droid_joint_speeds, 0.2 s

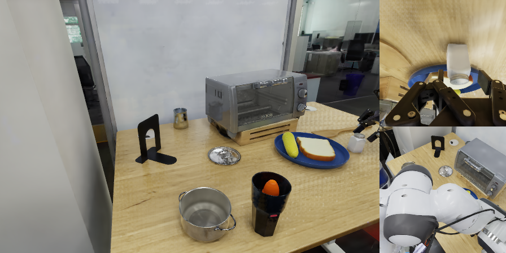R joints -44 21 -19 -125 51 113 -147, 339 -352 63, 43 52 -74, -75 66 3, 59. Camera 304 548 417, 66 -63 -42, -70 -72 -3

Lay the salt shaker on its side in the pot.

[0.00, 0.05, 0.02, 0.01, 0.04, 0.02, -0.02, 0.34]
